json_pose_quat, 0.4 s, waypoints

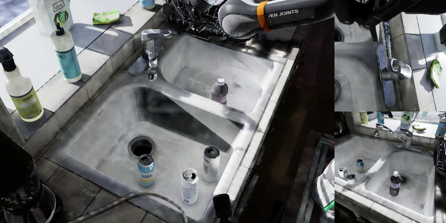R 643 -113 271, 62 -17 -77, 74 -20 64, 87. Camera 248 707 847, 31 -58 -75, -88 -47 0
{"arm": {"position": [0.643, -0.113, 0.271], "rotation": [0.270, 0.746, 0.572, 0.208], "gripper": 0.087}}

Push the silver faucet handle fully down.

{"arm": {"position": [0.642, -0.114, 0.272], "rotation": [0.271, 0.746, 0.572, 0.206]}}
